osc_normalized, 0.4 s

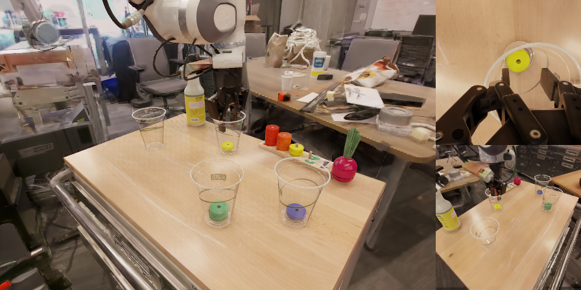R 688 77 80, 0 -1 -100, 100 -8 0, 42. Camera 216 -332 355, 64 61 -47, 68 -73 -2

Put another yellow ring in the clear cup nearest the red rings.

[0.002, 0.002, 0.011, 0.000, 0.000, 0.000, 0.03]
